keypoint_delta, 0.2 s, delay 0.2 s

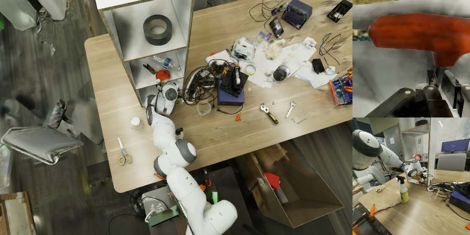R -42 1391 622, -8 86 50, -99 0 -15, 9. Camera 1427, 2 96 27, 100 -2 0

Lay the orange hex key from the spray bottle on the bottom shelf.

R502502501491499499508499502
